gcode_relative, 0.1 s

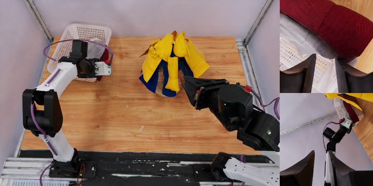R 208 -135 391, 89 34 -31, -35 6 -94, 25. L 449 291 118, 52 -10 -85, -85 -3 -52, 35. Camera -161 -6 962, 50 3 -87, 3 -100 -2

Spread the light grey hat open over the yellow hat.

T1 G91 G1 X0.0 Y0.0 Z0.0 A0.0 B0.0 C0.0 S25.6
T2 G91 G1 X0.1 Y0.0 Z-0.8 A0.2 B0.1 C0.0 S36.1
